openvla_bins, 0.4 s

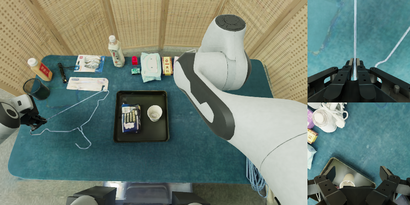R 173 -70 691, -1 36 93, 59 76 -28, 85. L -533 87 797, 10 29 95, 53 79 -30, 5. Camera 882, 1 -35 -94

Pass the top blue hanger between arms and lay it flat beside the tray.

128 128 128 128 128 128 255 126 145 173 128 128 128 0
